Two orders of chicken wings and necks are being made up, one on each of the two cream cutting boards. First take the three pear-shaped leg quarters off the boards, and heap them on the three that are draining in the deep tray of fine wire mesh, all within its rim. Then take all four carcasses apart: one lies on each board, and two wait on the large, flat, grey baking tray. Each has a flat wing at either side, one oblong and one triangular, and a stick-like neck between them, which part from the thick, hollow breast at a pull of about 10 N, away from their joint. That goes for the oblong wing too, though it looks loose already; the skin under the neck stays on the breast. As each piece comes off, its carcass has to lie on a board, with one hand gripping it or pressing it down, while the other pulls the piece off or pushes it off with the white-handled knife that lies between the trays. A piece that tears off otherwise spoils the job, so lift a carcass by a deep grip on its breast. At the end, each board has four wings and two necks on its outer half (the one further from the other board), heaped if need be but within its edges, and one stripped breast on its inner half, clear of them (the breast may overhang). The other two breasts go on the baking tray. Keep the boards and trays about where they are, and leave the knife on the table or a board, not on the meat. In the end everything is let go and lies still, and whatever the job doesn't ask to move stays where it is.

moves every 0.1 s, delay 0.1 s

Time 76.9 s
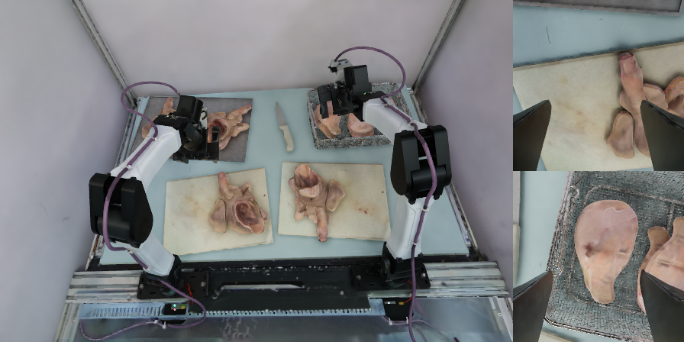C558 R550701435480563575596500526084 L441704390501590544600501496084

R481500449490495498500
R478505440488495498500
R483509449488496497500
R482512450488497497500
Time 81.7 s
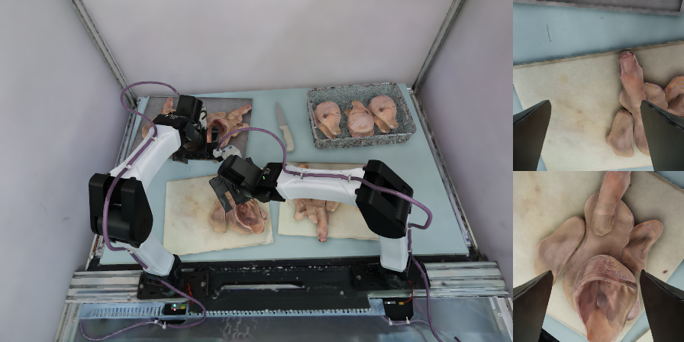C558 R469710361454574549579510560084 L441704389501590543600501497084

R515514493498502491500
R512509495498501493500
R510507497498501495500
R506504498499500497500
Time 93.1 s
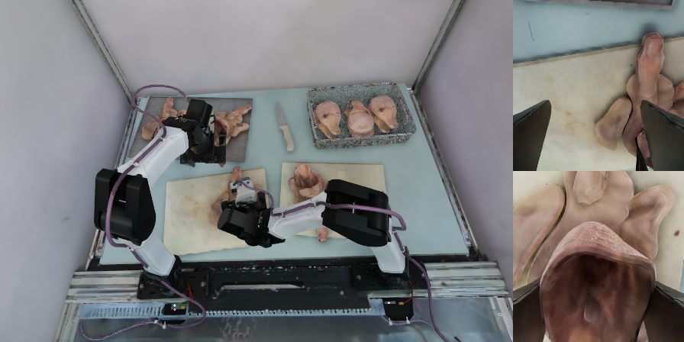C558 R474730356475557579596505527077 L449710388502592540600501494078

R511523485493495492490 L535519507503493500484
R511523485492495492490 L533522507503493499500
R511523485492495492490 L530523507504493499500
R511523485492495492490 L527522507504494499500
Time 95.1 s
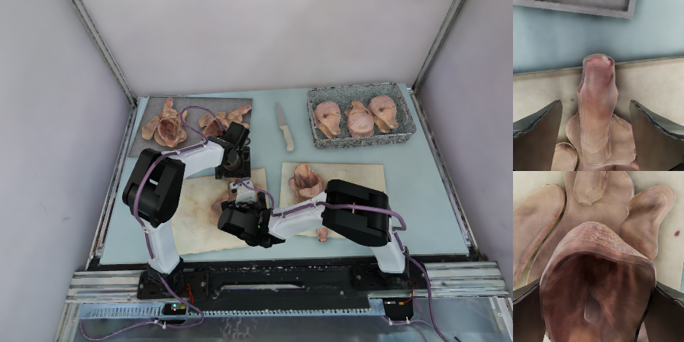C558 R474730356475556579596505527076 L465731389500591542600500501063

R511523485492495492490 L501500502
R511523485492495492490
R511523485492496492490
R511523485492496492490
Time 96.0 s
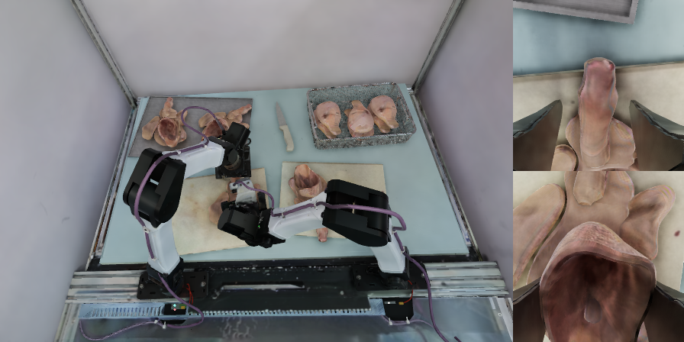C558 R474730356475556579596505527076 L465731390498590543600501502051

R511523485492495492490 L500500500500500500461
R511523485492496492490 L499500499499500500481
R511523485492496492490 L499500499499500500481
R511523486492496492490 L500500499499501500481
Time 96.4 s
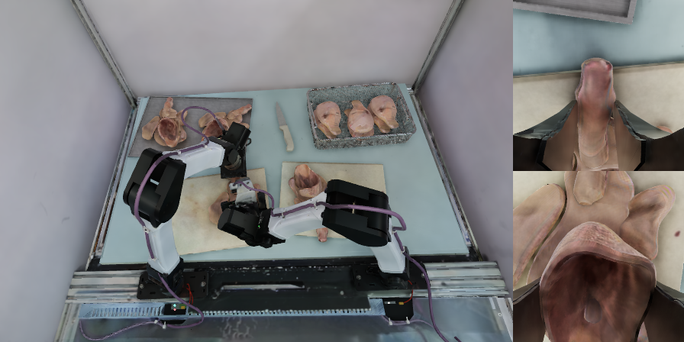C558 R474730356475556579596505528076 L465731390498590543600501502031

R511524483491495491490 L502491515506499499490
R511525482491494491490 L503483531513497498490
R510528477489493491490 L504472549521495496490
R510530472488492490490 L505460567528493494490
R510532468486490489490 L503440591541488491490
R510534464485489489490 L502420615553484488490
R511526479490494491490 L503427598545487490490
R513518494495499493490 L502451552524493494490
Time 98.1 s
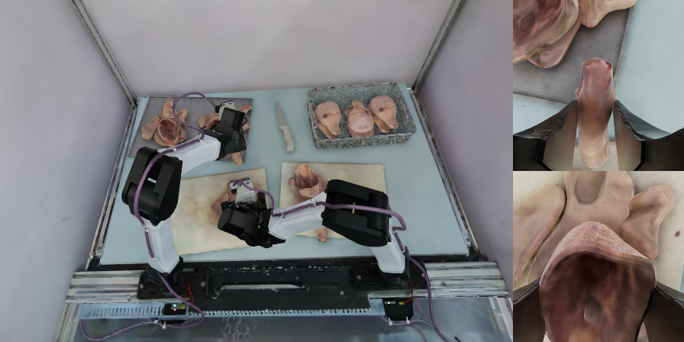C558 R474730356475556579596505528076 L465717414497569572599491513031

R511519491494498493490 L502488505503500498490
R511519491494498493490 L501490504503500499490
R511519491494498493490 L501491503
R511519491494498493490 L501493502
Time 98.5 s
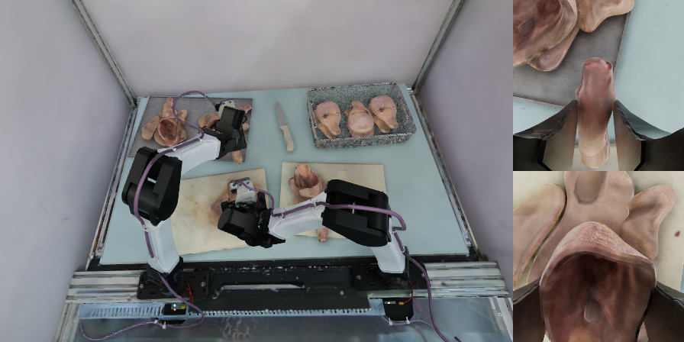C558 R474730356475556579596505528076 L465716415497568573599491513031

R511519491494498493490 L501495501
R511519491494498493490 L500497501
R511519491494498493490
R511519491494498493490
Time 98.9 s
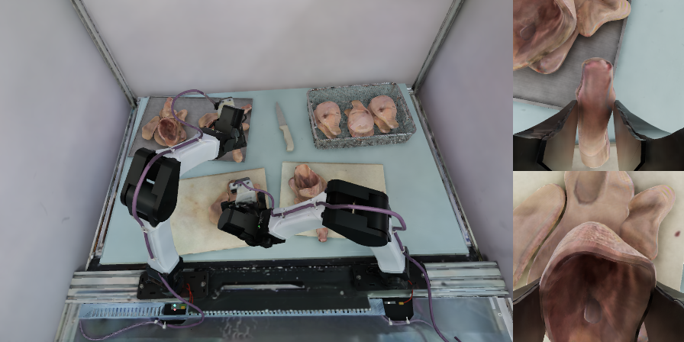C558 R474730356475556579596505528076 L465714415497567574599490513031

R511519491494498493490
R511519491494498493490
R511519491494498493490 L491504488498501500490
R511519491494498493490 L483506475495502501490
R511519491494498493490 L475509463493502501490
R511519491494498493490 L478511468493502501490
R511519491494498493490 L476516466491502501490
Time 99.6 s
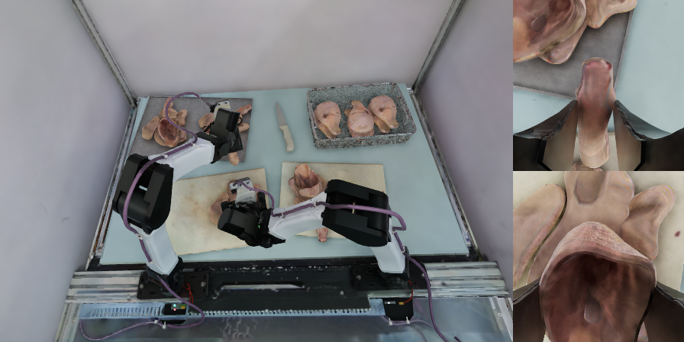C558 R474730356475556579596505528076 L462711410498566575599490512031

R511519491494498493490 L475522462488503502490
R511519491494498493490 L471527453486503503490
R511519491494498493490 L477524461487503502490
R511519491494498493490 L477522460488503502490
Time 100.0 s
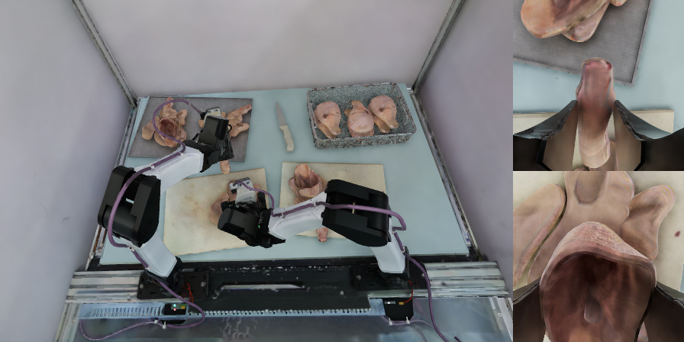C558 R474730356475556579596505528076 L454712400497569572599492512031

R511519491494498493490 L477523458487503502490
R511519491494498493490 L472527450485503502490
R511519491494498493490 L477525458486503502490
R511519491494498493490 L477524458486503502490
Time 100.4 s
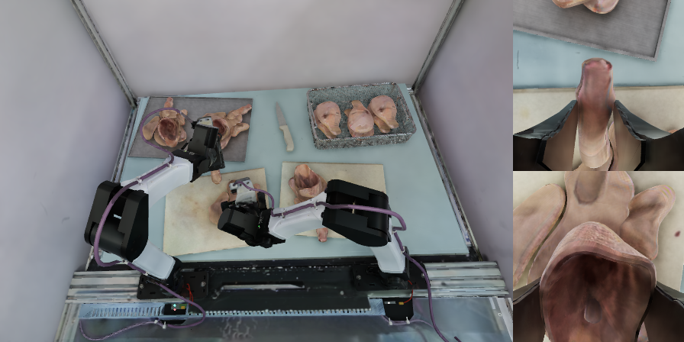C558 R474730356475556579596505528076 L448713393497572569599493511031

R511519491494498493490 L477526456485504502490
R511519491494498493490 L473529447484504502490
R511519491494498493490 L478527455485503502490
R511519491494498493490 L479525455485504502490
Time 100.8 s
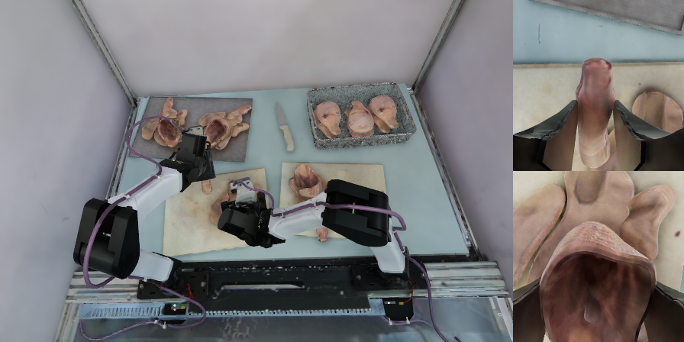C558 R474730356475556579596505528076 L440714382497576565599495510031

R511519491494498493490 L479526454484504502490
R511519491494498493490 L473529446482504502490
R511519491494498493490 L479527452484503501490
R511519491494498493490 L480526452484504501490
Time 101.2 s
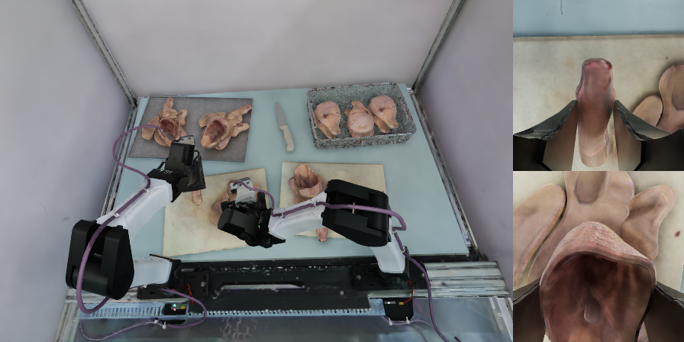C558 R474730356475556579596505528076 L434716375496578562599497510031

R511519491494498493490 L481527450483505501490
R511519491494498493490 L476530444481505501490
R511519491494498493490 L482527451482504500490
R511519491494498493490 L484528452482505500490
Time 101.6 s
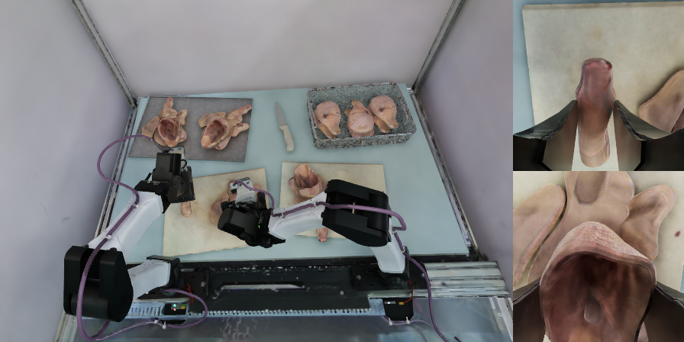C558 R474730356475556579596505528076 L427717366495581559600500509031

R511519491494498493490 L488530453482505499490
R511519491494498493490 L487532452482505499490
R511519491494498493490 L489530454483505499490
R511519491494498493490 L493527460484505498490
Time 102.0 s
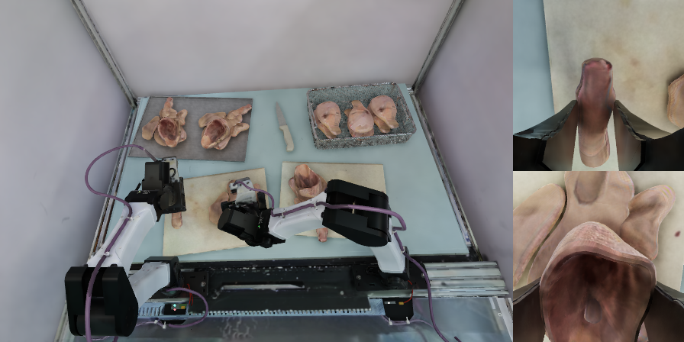C558 R474730356475556579596505528076 L420720357493584553600503508031

R511519491494498493490 L498528467486504497490
R511519491494498493490 L502529471487504496490
R511519491494498493490 L505530475488503496490
R511519491494498493490 L506528478489503496490
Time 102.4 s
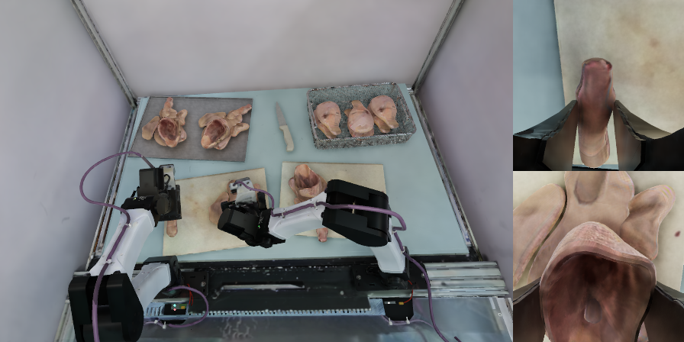C558 R474730356475556579596505528076 L418723352493586550600504506031

R511519491494498493490 L505525482491502496490
R511519491494498493490 L505524485492502496490
R511519491494498493490 L505524485492501496490
R511519491494498493490 L505522486492501496490
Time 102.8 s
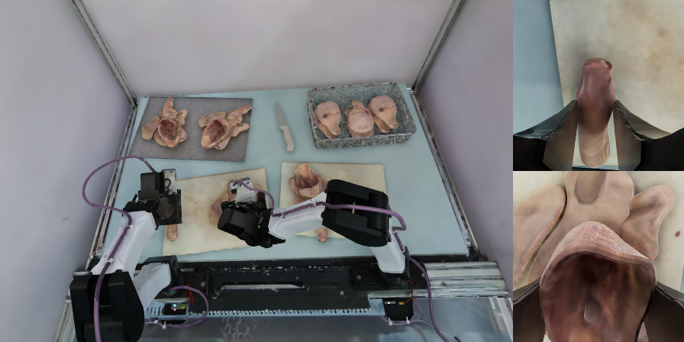C558 R474730356475556579596505528076 L418726351493587549600505505031

R511519491494498493490 L506520486492501495490
R511519491494498493490 L505518486492501495490
R511519491494498493490 L506518485491501495490
R511519491494498493490 L506518484491501496490
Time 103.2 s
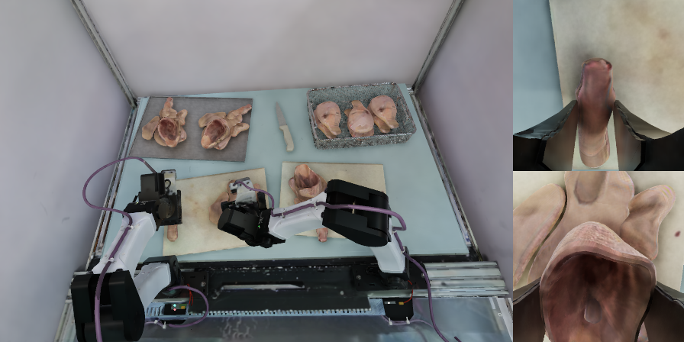C558 R474730356475556579596505528076 L418727351493587550600505505031

R511519491494498493490 L507518484491501496490
R511519491494498493490 L506516485492501496528
R511519491494498493490 L504509491495500497528
R511519491494498493490 L502503495497500498524
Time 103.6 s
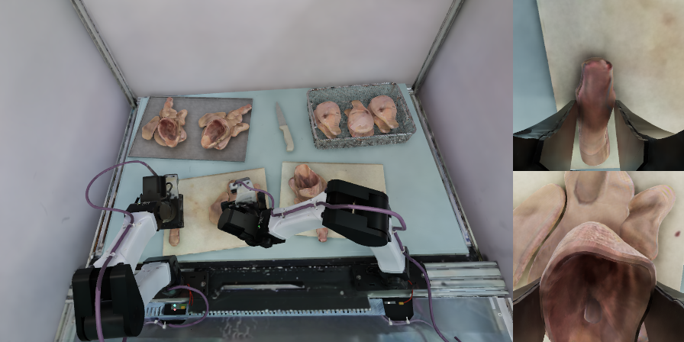C558 R474730356475556579596505528076 L419731348497590544600502504056

R511519491494498493490 L501501497
R511519491494498493490 L500501497
R511519491494498493490 L500501497
R511519491494498493490 L500500497
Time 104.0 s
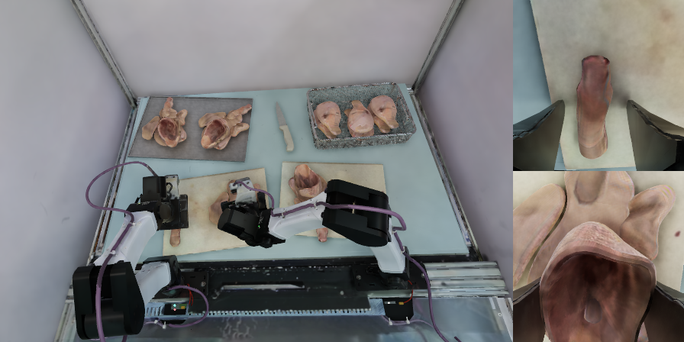C558 R474730356475556579596505528076 L419732348498590544600501504058

R511519491494498493490 L500500498
R511519491494498493490
R511519491494498493490
R511519491494498493490
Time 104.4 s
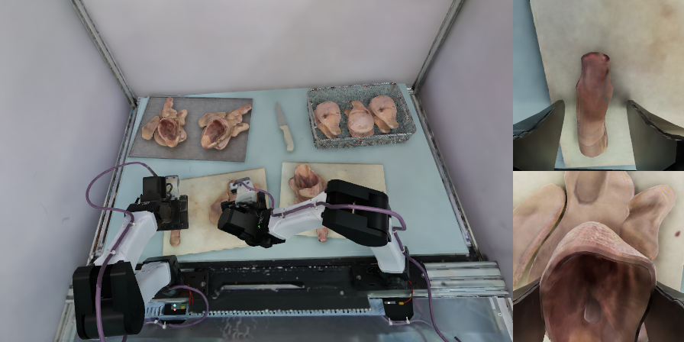C558 R474730356475556579596505528076 L419732347498590543600501504058

R511519491494498493490
R511519491494498493490
R511519491494498493490
R511519491494498493490
R517519495496499491490 L500484500
R524519500497501488490 L500469500
R525519501498502488490 L500466501
R525519501497502488490 L500475502
R524519500497501488490 L500491497
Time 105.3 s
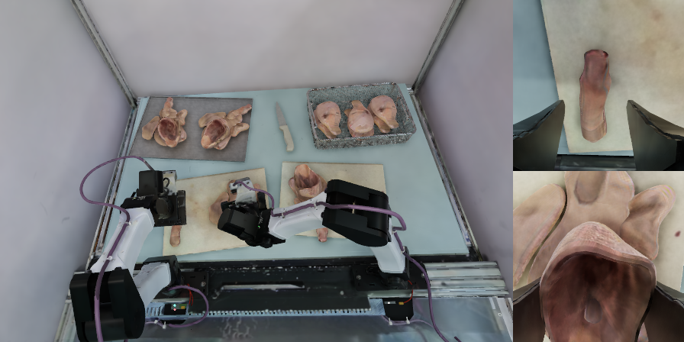C558 R474730356475556579596505528076 L419724348498590543600501504058

R524519500497501488490 L513493500493505500500
R524519500497501488490 L525486508490510500500
R524519500497501488490 L523485512492509500500
R524519500497501488490 L525483514492509500500
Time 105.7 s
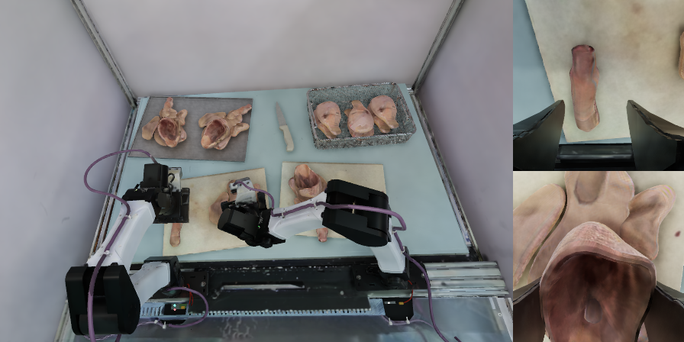C558 R474730356475556579596505528076 L426721350502594535600500493058

R524519500497501488490 L526484511489509500500
R524519500497501488490 L535486514486513500500
R524519500497502488490 L539490516484515500500
R524519500497501488490 L540499513484514500519
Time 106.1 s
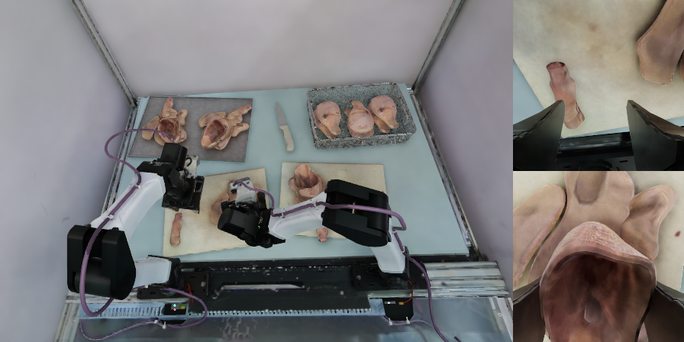C558 R474730356475556579596505528076 L435717356505597523598500480058

R524519500497501488490 L540504510483515499519
R524519500497501488490 L539511509483515499513
R524519500497501488490 L535514508483515499500
R524519500497501488490 L524511504488512498500
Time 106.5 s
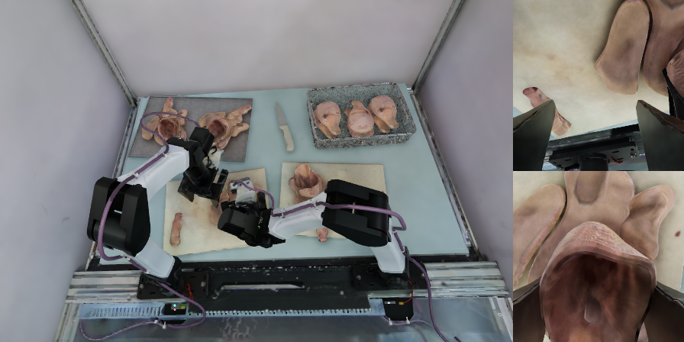C558 R474730356475556579596505528076 L445720361506600508594497467076

R524519500497501488490 L515513500492508498500
R524519500497501488490 L509513497496504498500
R524519500497501488490 L508514499498503498500
R524520500497501488490 L507512499499502498500
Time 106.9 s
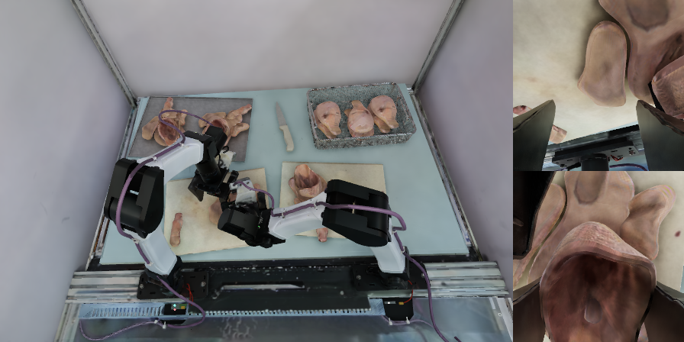C558 R474730356475556579596505528076 L450724362506600499592494462076

R524519500497501488490 L506513499
R524519500497501488490 L505512498
R524519500497501488490 L504514497
R524519500497501488490 L503515496
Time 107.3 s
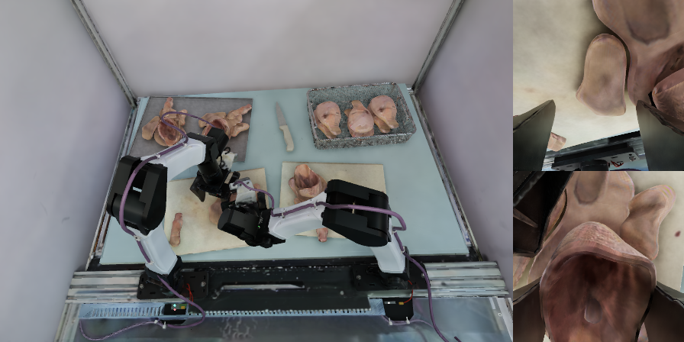C558 R474730356475556579596505528076 L450727363506600499592494461076

R524519500497502488490 L503515496
R524519500497501488490 L503514496
R524519500497501488490 L504512497
R524519500497501488490 L503509497
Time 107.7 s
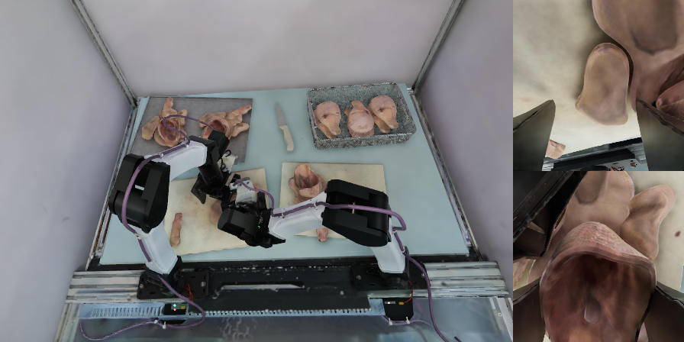C558 R474730356475556579596505528076 L450730363506600499592494461076

R524519500497501488490 L503507497
R524519500497501488490 L503505496
R524519500497501488490 L503505495
R524519500497501488490 L503505495
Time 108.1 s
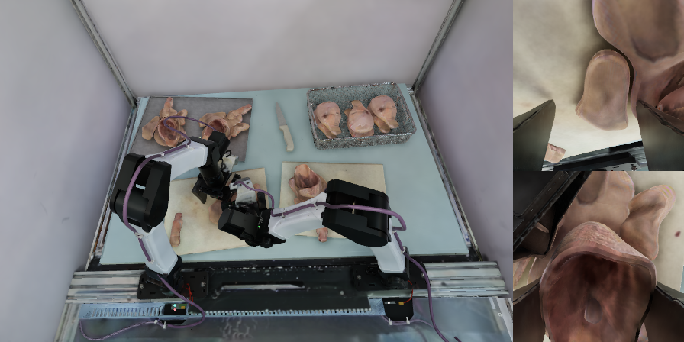C558 R474730356475556579596505528076 L451731363506600499592494461076

R524519500497501488490 L502505495
R524519500497501488490 L502504495
R524519500497502488490 L502502497
R524519500497501488490
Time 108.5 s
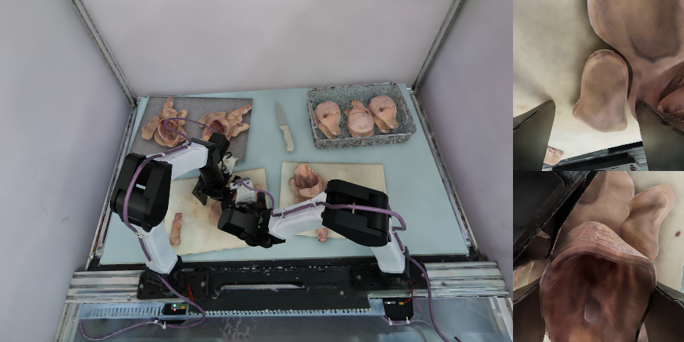C558 R474730356475556579596505528076 L451732362507600498592493461076

R524519500497501488490
R524519500497501488490
R524519500497501488490
R524519500497501488490
R524519500497501488490 L499500500500500500460
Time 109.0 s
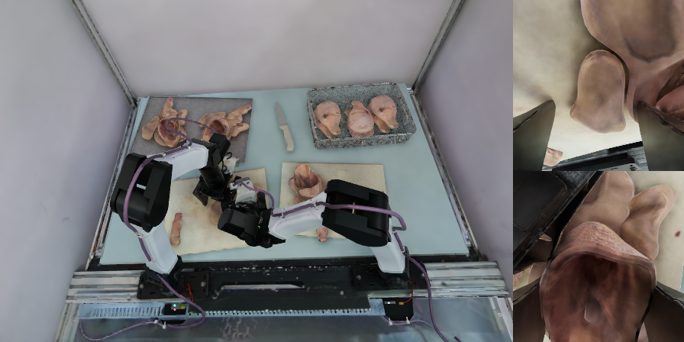C558 R474730356475556579596505528076 L451732362508600498591492460076

R524519500497501488490 L499500500500500500460
R524519500497501488490 L499500500500500500465
R524519500497501488490 L498500501501501502481
R524519500497501488490 L498500501501501502481
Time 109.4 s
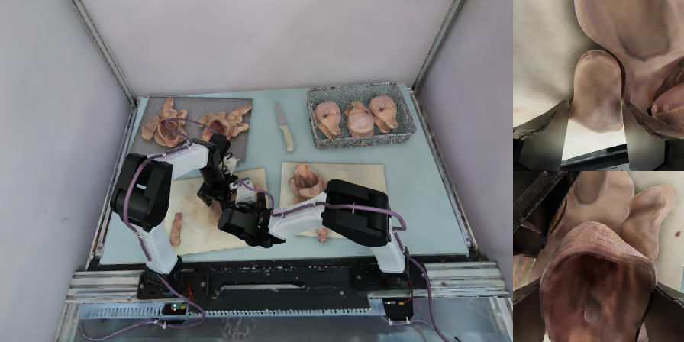C558 R474730356475556579596505528076 L452732361509600497591491460049

R524519500497501488490 L498500501501500502481
R527520501498502487490 L488498486495500506490
R529520503498503486490 L479496471489501509490
R536520507499505484490 L467492453481501514490
R543520511501506481490 L456489436475502519490
R548520514502508479490 L439479410463504527490
R553520516503509477490 L421470384451505535490
R533519504499503485490 L437470407460503528490
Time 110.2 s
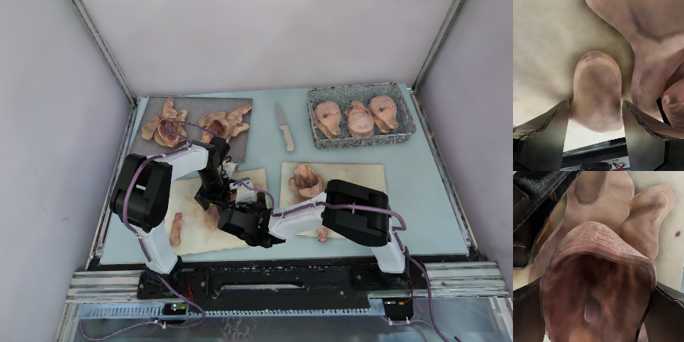C558 R474730356474556579596505528076 L446732352500599486591494459049

R512518492495498493490 L469473457480501514490
R512518492495498492490 L491480490494500504490
R513518493495499492490 L498486499
R514518494495499492490 L498486498
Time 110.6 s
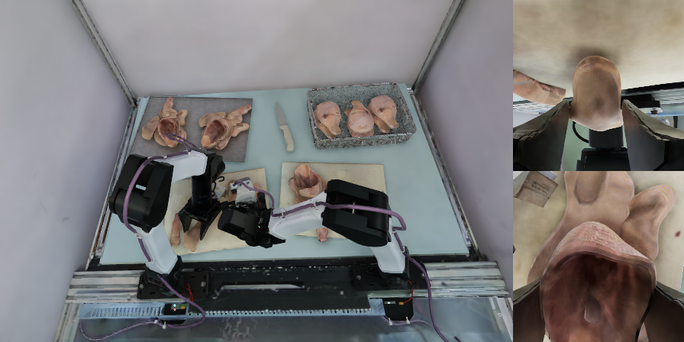C558 R474730356474556579596505528076 L436729337484592464590499457049

R514518494495499492490 L498487496
R514518494496499492490 L498487496
R514518494496499492490 L498487496498498501490
R514518494495499492490 L498488496
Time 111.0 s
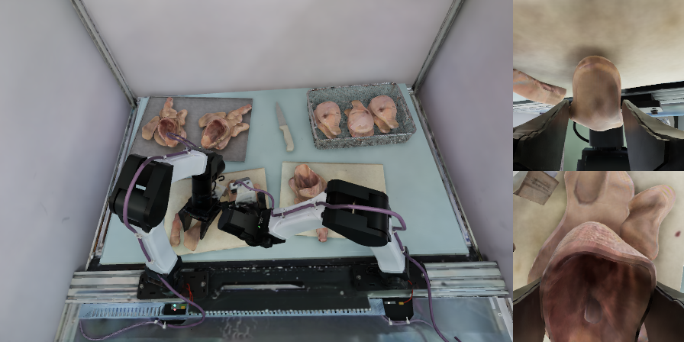C558 R474730356474556579596505528076 L436728337484592464590499457049

R514518494495499492490 L498490496
R514518494495499492490 L498493496
R514518494496499492490 L499497497
R514518494496499492490
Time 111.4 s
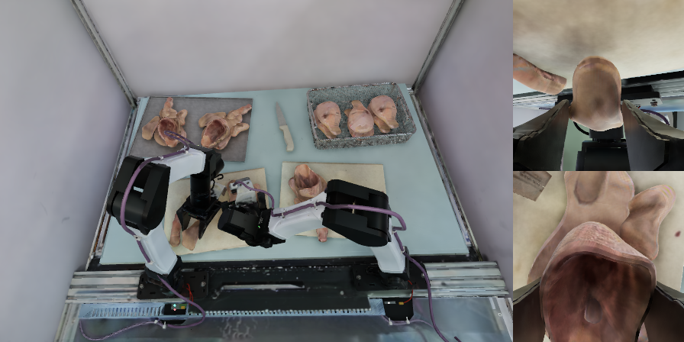C558 R474730356474556579596505528076 L435725336483591462591499458049

R514518494495499492490
R514518494495499492490
R514518494496499492490 L500501502
R514518494496499492490 L500501502
R514518494495499492490
R514518494495499492490
R514518494496499492490
R514518494496499492490
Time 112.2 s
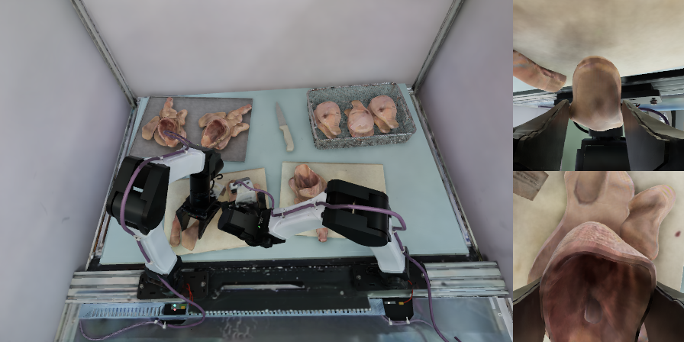C558 R474730356474556579596505528076 L435725336483591462591499458049

R514518494496499492490
R514518494495499492490
R514518494495499492490 L500501516504498497490
R514518494496499492490 L500501531509496495490
R514518494496499492490 L501501539511495494490
R514518494495499492490 L501503544513496493490
R514518494495499492490 L501505545513497492490
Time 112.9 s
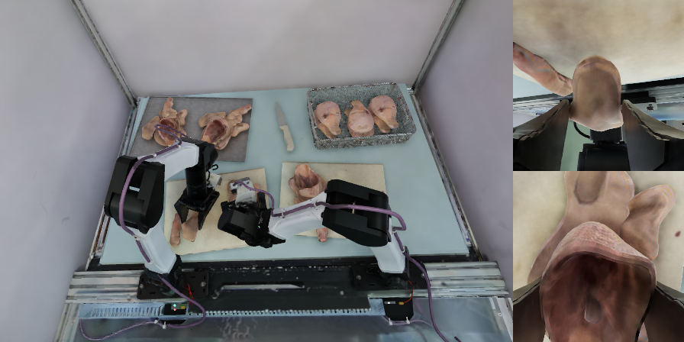C558 R474730356474556579596505528076 L435724346490595471594500465049

R514518494496499492490 L501507542512498492490
R514518494496499492490 L502507545513497491490
R514518494495499492490 L504507548514497490490
R514518494495499492490 L505506546513497490490
